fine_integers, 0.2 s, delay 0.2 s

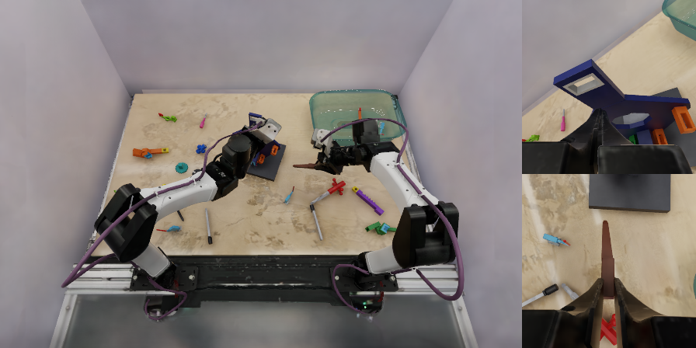R 326 -170 146, 29 73 -62, 95 -29 10, 13. L 402 37 226, 94 -31 -15, -34 -81 -48, 0. Camera -155 12 954, 48 0 -87, 0 -100 0
32560,-17014,14644,-19633,-15298,-10384,1280,40237,3658,22621,-21024,9159,-19636,0

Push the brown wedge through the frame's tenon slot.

37686,-16378,13481,-17164,-13705,-11587,0,40202,3320,22799,-21133,8635,-19907,0
